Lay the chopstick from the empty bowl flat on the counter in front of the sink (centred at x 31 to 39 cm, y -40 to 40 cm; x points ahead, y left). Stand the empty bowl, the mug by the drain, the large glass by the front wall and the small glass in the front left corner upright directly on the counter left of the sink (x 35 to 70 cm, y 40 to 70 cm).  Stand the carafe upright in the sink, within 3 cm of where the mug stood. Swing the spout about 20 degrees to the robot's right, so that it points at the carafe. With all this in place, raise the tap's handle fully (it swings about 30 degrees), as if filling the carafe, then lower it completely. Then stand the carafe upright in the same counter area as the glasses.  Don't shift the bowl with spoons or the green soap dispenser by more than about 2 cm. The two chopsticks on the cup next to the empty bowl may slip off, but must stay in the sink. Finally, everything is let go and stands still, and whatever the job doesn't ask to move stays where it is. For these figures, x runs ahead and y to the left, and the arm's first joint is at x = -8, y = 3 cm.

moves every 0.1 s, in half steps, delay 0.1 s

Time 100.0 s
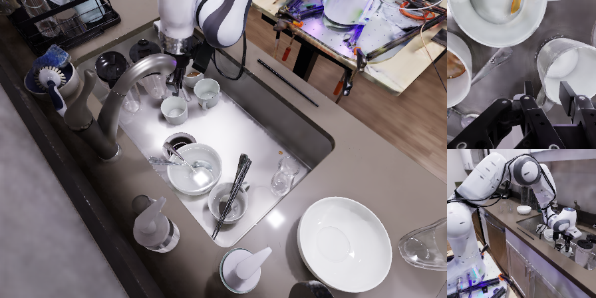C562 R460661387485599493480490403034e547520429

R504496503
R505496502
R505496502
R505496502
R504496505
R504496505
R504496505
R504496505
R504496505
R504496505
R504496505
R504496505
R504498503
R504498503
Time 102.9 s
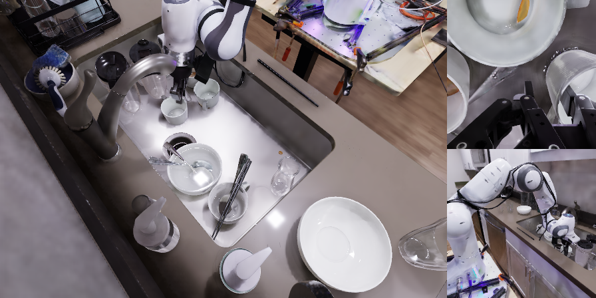C562 R461672388486599494480491402034e544527427

R479518484497502504466
R480516485497502504466
R482514486497502504470
R483516488497500504480
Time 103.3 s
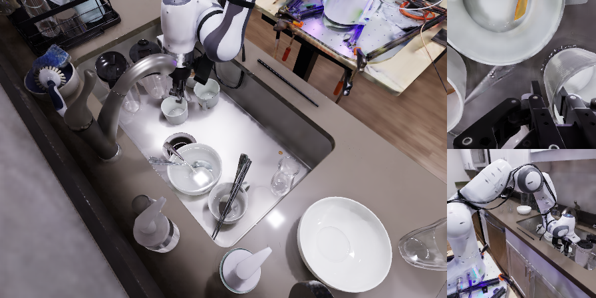C562 R460672387486599494480491402010e544528426

R486516489499500503490
R486518489499500503495
R486518489499500503495
R486518489499500503495
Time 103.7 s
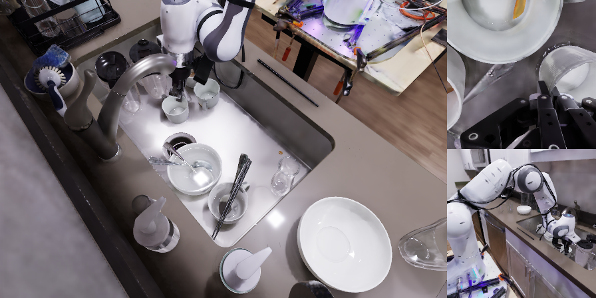C562 R460672387485599494480491402005e544528426

R489516492
R495516494
R500500500
hold
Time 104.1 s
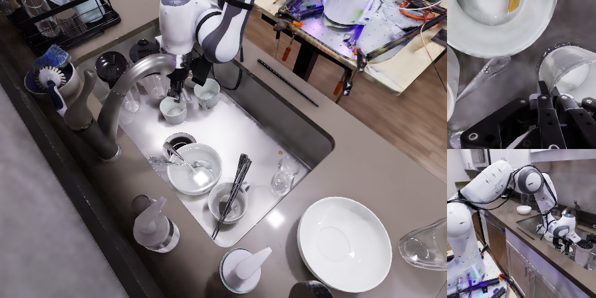C562 R458672386484598493480490403005e544529426

R503498501
hold
R504474500
R506450499
R532420484500496500495
R560392469
R598366450499492498495
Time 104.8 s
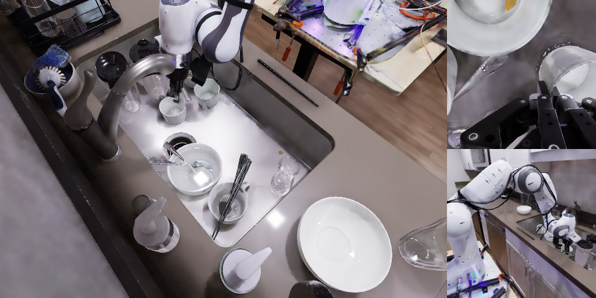C562 R459669384484598492481489402005e546526426

R631350441501490497495
R653348440501490497495
R665350445503490496495
R668356452503488496495
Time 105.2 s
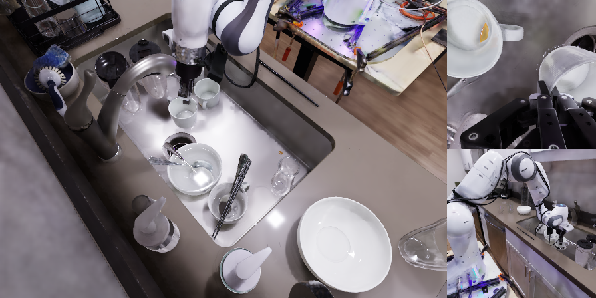C562 R475654369484598489489487401005e556513423

R664362459505488497495
R663368461505488497495
R661372460504488500495
R659380457504486500495
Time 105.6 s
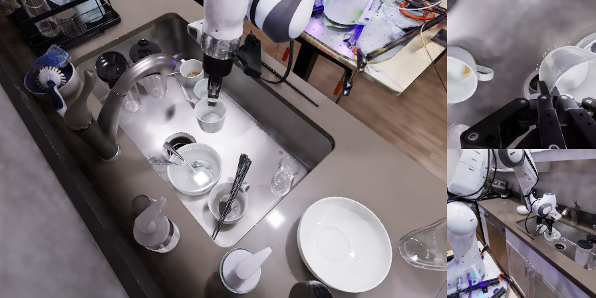C562 R497639357487598488497487401005e570501423

R658386455504486500495
R657394453504486500495
R655400450503486501495
R655408443503486501495
